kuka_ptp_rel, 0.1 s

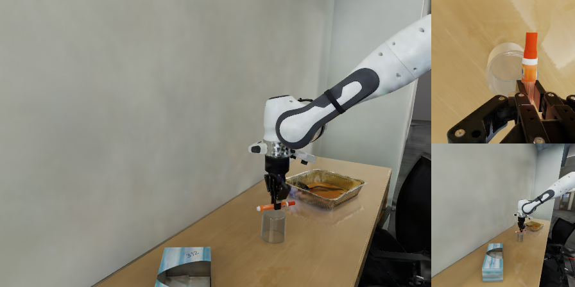R joints 5 20 -6 -111 2 129 -53, 609 -12 127, -3 -1 -100, -76 65 1, 16. Camera 309 771 518, 55 -80 -23, -82 -57 0

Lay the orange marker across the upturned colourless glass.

PTP_REL {A1 -0.06, A2 0.14, A3 0.01, A4 0.00, A5 -0.01, A6 0.13, A7 -0.06}
GRIP(0.3)
